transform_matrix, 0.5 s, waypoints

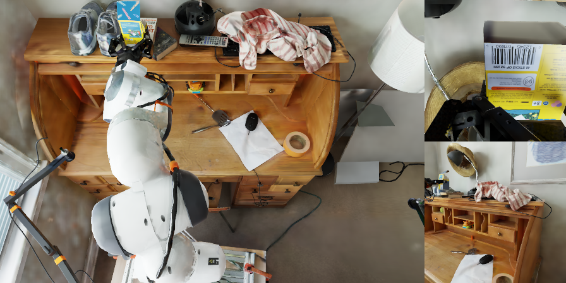R 693 251 556, 99 4 12, -4 100 -2, 75. Camera -31 -91 1218, 45 5 -89, 11 -99 0
matrix: 0.116 -0.035 0.993 0.693 -0.021 0.999 0.038 0.251 -0.993 -0.025 0.116 0.556; gripper: 0.075

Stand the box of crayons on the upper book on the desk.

matrix: 0.249 -0.068 0.966 0.762 0.011 0.998 0.068 0.268 -0.968 -0.006 0.249 0.542; gripper: 0.034
